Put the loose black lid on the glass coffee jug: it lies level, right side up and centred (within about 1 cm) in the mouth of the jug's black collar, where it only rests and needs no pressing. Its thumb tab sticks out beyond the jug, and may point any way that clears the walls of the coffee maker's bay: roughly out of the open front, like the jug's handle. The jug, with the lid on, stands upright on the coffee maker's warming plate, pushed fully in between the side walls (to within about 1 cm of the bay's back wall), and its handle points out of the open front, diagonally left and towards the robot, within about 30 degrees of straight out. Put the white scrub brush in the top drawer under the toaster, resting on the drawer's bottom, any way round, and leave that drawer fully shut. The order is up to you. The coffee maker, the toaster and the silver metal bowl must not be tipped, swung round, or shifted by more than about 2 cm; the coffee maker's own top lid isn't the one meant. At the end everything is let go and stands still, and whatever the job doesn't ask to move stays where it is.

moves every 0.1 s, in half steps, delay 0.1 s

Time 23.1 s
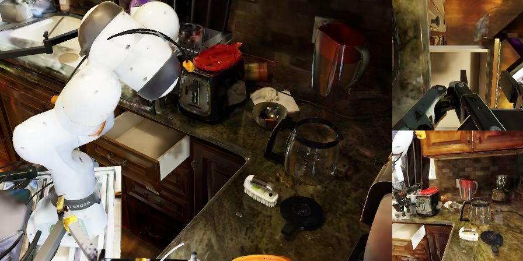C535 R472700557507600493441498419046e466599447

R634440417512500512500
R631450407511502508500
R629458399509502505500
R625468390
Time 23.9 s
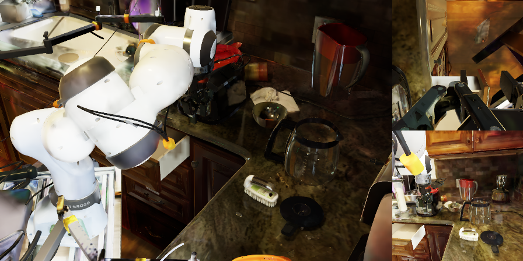C535 R504692529500600501441501419046e457614419

R618498370
R618500370
R617500368
R617502368498504501500
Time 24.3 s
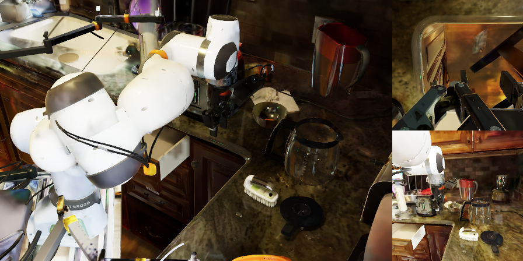C535 R517692514500600501441501419046e452618413

R616502366
R616506366
R613510365
R600520380
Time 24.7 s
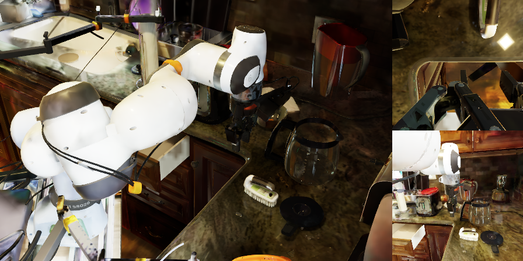C535 R532692497501600502441502419046e449621410

R585530394
R558526426495502503500
R537520452495502503500e513514500
R523510469
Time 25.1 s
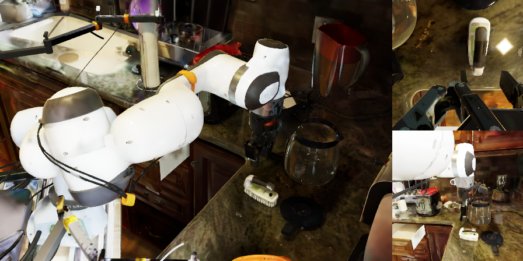C535 R542695485501600502441502420046e449623408

R518506478
R518506478
R518506478
R515506480
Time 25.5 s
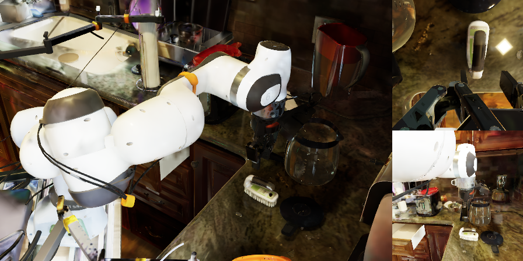C535 R543695484501600502441502420046e449623408

R511504486
R506502493
hold
hold
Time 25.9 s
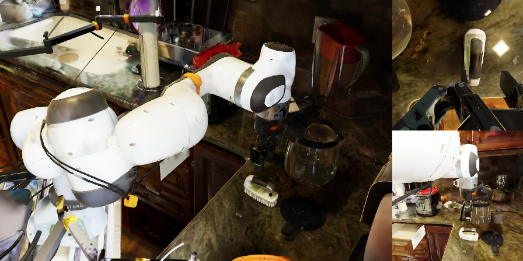C535 R545696482500600499440499420046e450624409

hold
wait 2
R498522501
R498542501502502499500
R496560502
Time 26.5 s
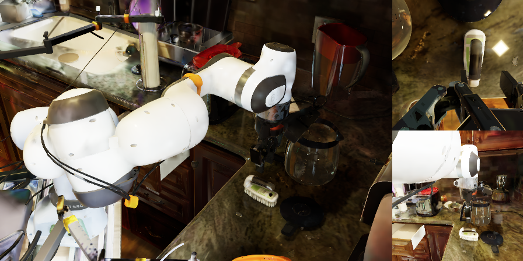C535 R545698481500600499440499420046e451625408

R497566508504504498500
R498554514504504498500
R499544516505504497500
R500534518505506496500
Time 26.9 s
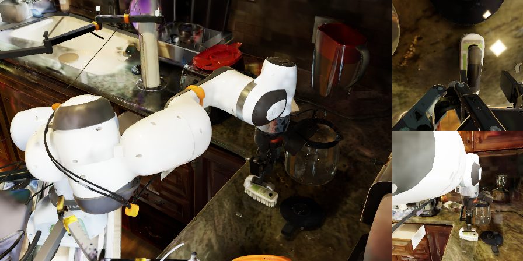C535 R545706480498600498440497420046e452627408

R499530516504506494500
R499526516504506494500
R498520514503506496500
R498518514503506496500e496490502
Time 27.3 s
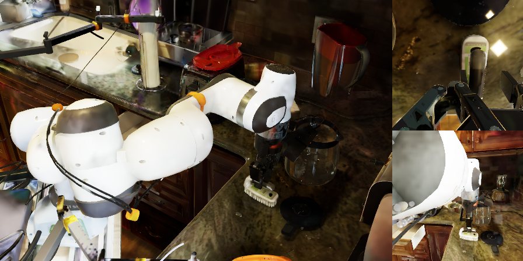C535 R545710480498600498441497420046e453629407

R499518516505506496500
R501520515504506494500
R499518512502506495500
R499514512502506495500
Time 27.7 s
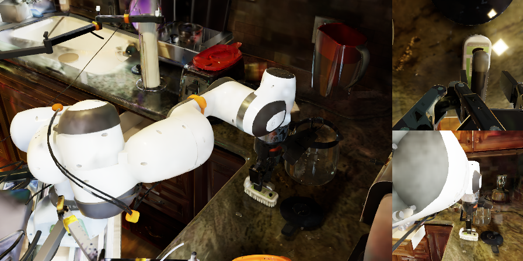C535 R545712480498600499440498420046e453629407

R499508512502506495500
R500504513502506495500
R498502514502506495500
R498502514502506495500
R497502512502506495500
